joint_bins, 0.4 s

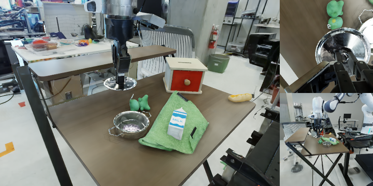R joints 8 43 10 -91 -11 133 -46, 673 190 121, 1 -2 -100, -93 37 -1, 17. Camera 280 442 312, 68 -57 -46, -62 -78 5

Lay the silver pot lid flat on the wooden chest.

99 113 126 118 132 125 96 0
